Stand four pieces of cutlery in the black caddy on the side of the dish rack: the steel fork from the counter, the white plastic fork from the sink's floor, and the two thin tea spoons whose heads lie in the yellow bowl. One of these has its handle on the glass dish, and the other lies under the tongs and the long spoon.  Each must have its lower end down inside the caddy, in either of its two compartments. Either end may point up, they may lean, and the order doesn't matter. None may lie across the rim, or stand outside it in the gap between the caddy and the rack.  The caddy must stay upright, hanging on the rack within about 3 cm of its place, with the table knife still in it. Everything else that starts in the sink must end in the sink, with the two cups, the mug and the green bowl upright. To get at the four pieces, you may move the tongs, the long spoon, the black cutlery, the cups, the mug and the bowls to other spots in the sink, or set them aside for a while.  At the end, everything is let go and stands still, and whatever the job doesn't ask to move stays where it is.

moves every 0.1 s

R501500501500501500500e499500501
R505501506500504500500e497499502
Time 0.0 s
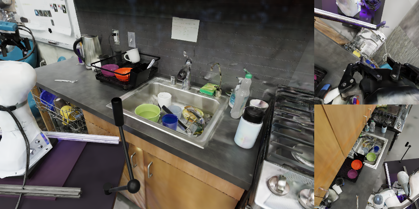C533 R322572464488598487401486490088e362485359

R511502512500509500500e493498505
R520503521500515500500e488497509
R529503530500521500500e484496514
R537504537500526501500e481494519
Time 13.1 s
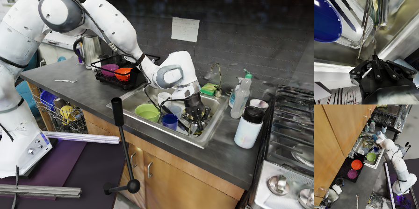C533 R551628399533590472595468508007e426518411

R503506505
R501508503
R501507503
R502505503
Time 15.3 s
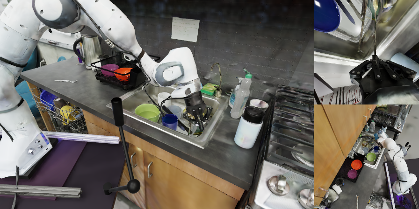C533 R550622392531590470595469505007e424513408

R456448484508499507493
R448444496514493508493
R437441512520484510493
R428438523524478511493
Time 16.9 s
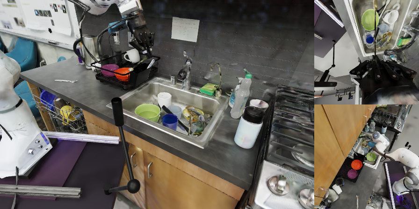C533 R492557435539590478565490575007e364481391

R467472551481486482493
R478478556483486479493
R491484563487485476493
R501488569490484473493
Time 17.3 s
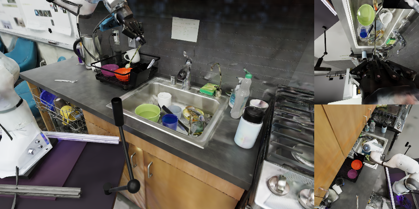C533 R486547456562574473548492587007e359481394

R509491574493483472493
R514494577494482472493
R515495572496484475493
R517494568497486477493
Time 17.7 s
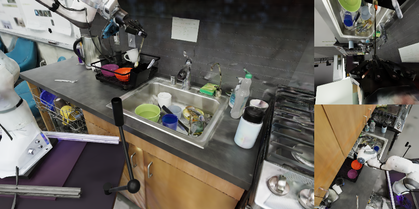C533 R487544478584551482527489596007e363481398

R516494555499489482493
R515494544500491486493
R512496526501496491493
R508496514501499494493
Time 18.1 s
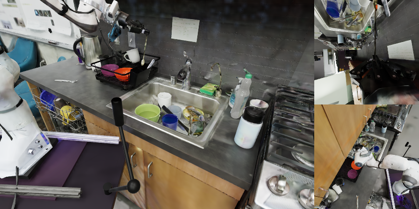C533 R490544490591540490515488598007e369482402

R506497506501501496493
R504497503501501497493
R503497501501501497493
R502498501501501497493
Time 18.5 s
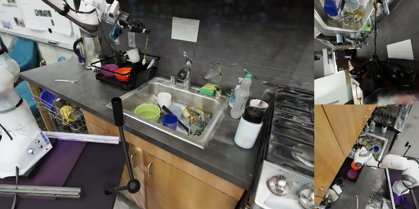C533 R491543491592539491515488598007e371482403

hold
hold
hold
hold
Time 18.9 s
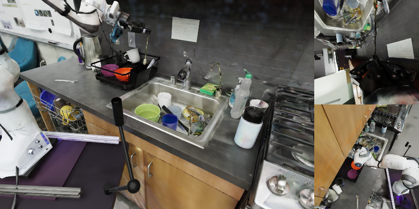C533 R492543491592537490516487598007e371483403

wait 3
R498502500501499501493
R497505501503498502493
R496512501504497503493
R494518502504496503493
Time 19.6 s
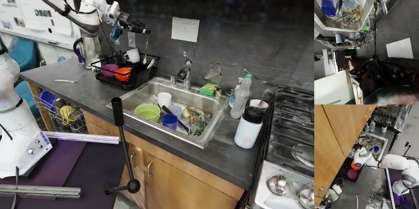C533 R491544492592538492515485598007e372483403

R494527503502496504493
R494533503500497505493
R495537507498497505493
R496539511496497506493
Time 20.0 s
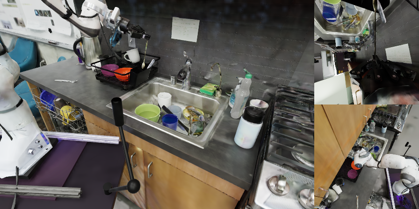C533 R490552494591541493514486598007e374483404

R497538516493497506493
R499535518491498507493
R502529520490498506493
R504525520490498506493
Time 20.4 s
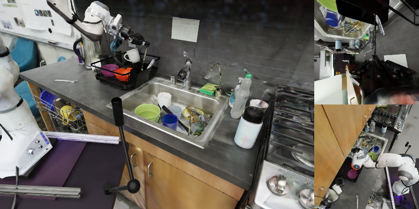C533 R489562498589546492512493599007e381485408

R504520516491498506493
R504516513492498505493
R503510508494499504493
R501505504496499503493
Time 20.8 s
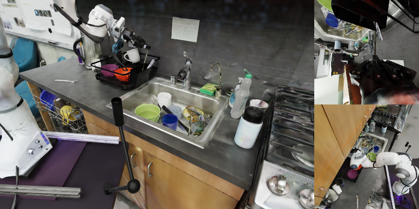C533 R491567502587548490511500599007e386488411

R500502502497499502493
hold
hold
hold
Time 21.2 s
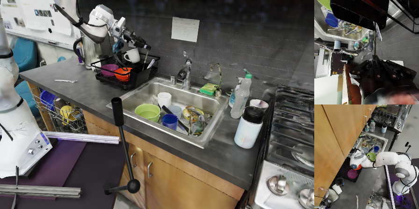C533 R491567503587548490511501599007e387488411

hold
R498500499
R498501499
hold
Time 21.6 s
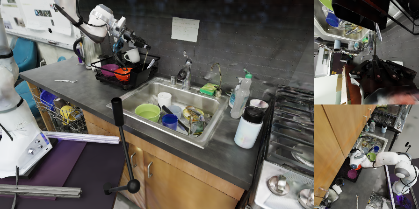C533 R491567503587549490510502599007e387488411

hold
R499499499501501500517
R500499499501501500517
R496496500500500500517
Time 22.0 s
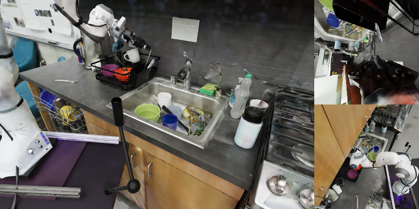C533 R490567502586549490511502599021e386488411

R493494500500500500508
R485486501500500500510
R479478500500500500509
R472471492502501502507
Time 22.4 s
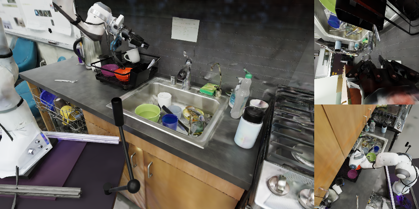C533 R487564504586551490511501599034e384487410

R468468484503502504500
R469471466506504508500
R470477451508504512500
R477488431512506517500
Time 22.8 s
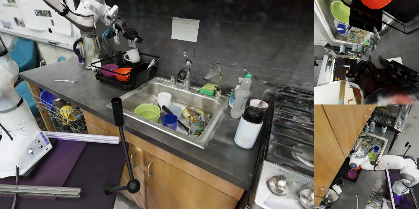C533 R478557498578562489516497599034e373483405

R483496416515507520500
R487501406518509522500
R488505402519509522500
R490509406520509522500
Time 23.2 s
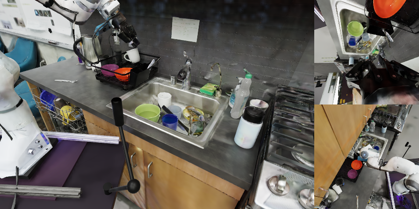C533 R475557474557582494529487595034e358481394

R492513412520508522500
R501522427520506521500
R511529439520504520500
R527540454519502518500
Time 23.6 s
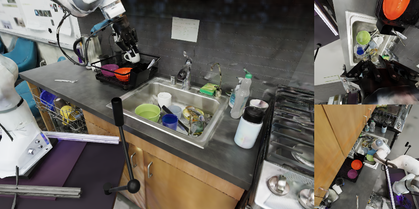C533 R476562451535593508539478589034e354481386

R540549466519500517500
R551557480517499515500
R558562491516498513500
R558564505513498511500
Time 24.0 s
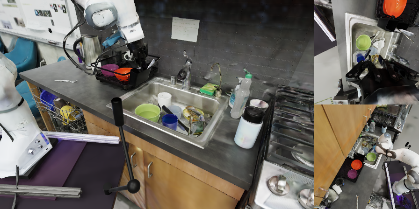C533 R486578443517595528542468585034e368481388

R556565515511499509500
R547560523507500507500
R539555527505500505500
R530543524503501502500
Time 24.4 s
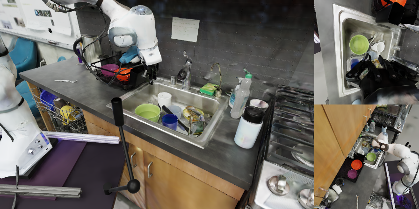C533 R496595451507593537543464583034e387485398

R524533520502501501500
R518518511
R515508503
R512502497500503498500
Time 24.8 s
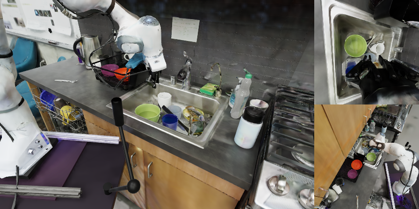C533 R499602456505592538543463583034e394489402

R510500495500503498500
R508500494499503498500
R507501493499503498500
R506501494499503499500
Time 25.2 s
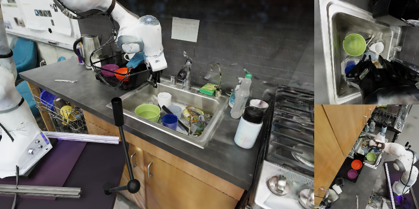C533 R501601456507592538543462582034e394489402

R504502494
R502502495
R501502497
hold
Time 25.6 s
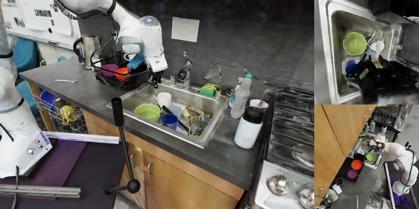C533 R502602455508592538544463581034e395489402

hold
hold
hold
R497505505500495501500
R496510511500490502500
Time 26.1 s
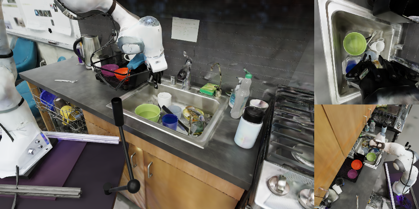C533 R502602455507592538544463582034e396490403

R493521523500480504500
R491529532501472507500
R491539541501466508500
R493547547502463509500
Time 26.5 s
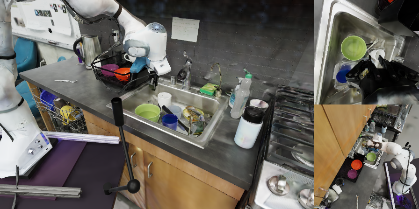C533 R497610464492592537524465591034e402494407

R495553549502467508500
R497557550502471508500
R500557546502479506500
R502556543502485504500
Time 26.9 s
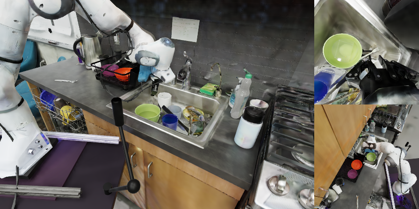C533 R494628478477591534503466594034e414506414

R506549535502492502500
R509543530503495500500
R515532523503499497500
R518524518504501495500
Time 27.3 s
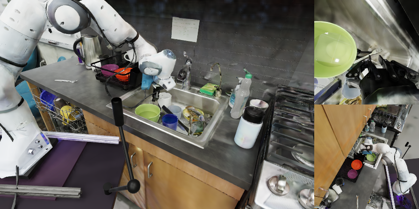C533 R496641485476591534501465594034e421516419

R522514514505504493500
R524506511506506491500
R525501509507508491500
R526499507508509490500
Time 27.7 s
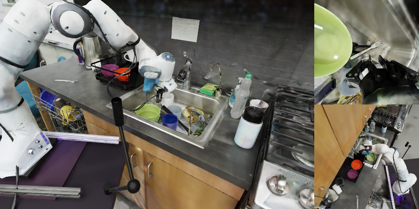C533 R503644488487591538505462592034e423519420

R524499504507510491500
R523499501505511492500
R521499499503513494500
R521499499502515496500
